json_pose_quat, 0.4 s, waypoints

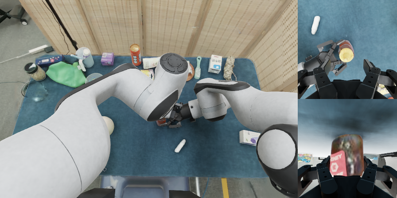R 450 -101 51, -18 89 -41, -98 -19 0, 58. L 444 -92 219, 0 0 -100, 29 96 0, 66. Camera 216 -37 864, 39 1 -92, 3 -100 0
{"right": {"position": [0.450, -0.101, 0.051], "rotation": [0.343, -0.649, 0.534, 0.419], "gripper": 0.058}, "left": {"position": [0.444, -0.092, 0.219], "rotation": [0.001, -0.147, -0.989, 0.000], "gripper": 0.066}}

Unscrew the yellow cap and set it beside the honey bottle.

{"right": {"gripper": 0.018}, "left": {"position": [0.447, -0.096, 0.161], "rotation": [0.001, -0.147, -0.989, 0.001]}}
